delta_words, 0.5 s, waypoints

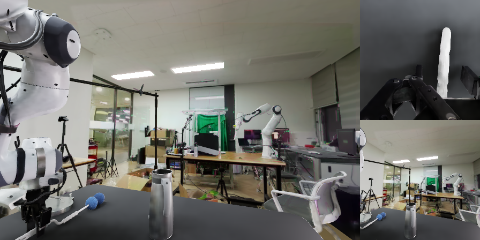R -532 370 576, 2 100 5, -94 0 35, 56. Camera 386, 0 -9 100, 100 -1 0

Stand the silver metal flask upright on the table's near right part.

R right 42 up 89 near 1 cw 10 open 31
